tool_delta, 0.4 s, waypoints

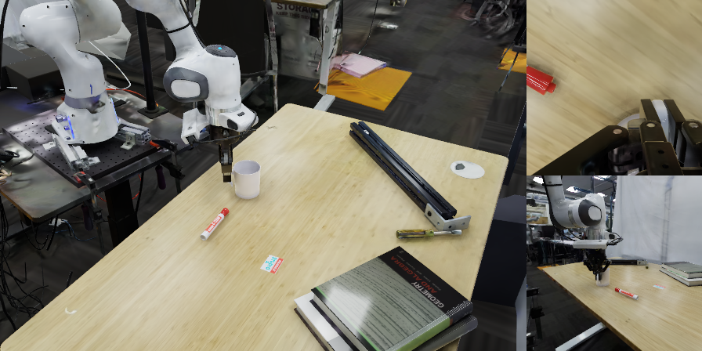R -97 734 1091, 0 100 0, -8 0 100, 11. Camera 792, 0 56 83, 100 0 0

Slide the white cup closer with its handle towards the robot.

R491538496499501581501
